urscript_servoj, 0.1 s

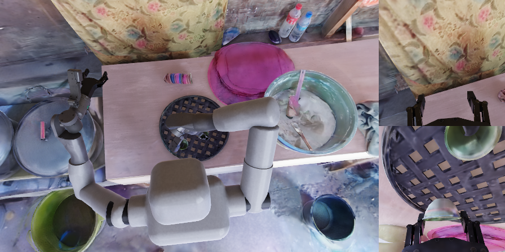R joints 128 8 -127 -111 37 47 68, 315 -103 90, 10 -38 -92, 82 55 -14, 59. L joints -27 44 -8 -109 -49 61 -7, 570 332 300, 94 -24 -25, -25 -97 -3, 72. Camera 33 -23 1135, 29 -2 -96, -10 -99 -1
servoj([2.2331, 0.1421, -2.2119, -1.9353, 0.6510, 0.8117, 1.1857]) # right
rq_move(46) # right
servoj([-0.4790, 0.7747, -0.1466, -1.9057, -0.8538, 1.0680, -0.1164]) # left
rq_move(0) # left

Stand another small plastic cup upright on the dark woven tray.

servoj([2.2485, 0.0599, -2.1793, -2.0787, 0.6583, 0.9628, 1.1255]) # right
rq_move(64) # right
